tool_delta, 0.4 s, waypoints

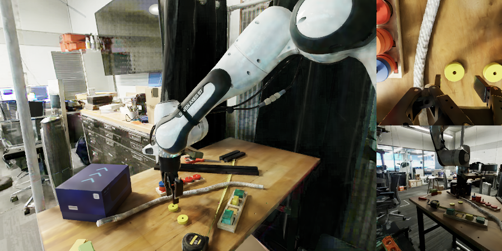R -76 423 628, 0 100 0, 50 0 -87, 49. Camera 471, -1 25 97, 100 5 0

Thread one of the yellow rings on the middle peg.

R500499534500500500500
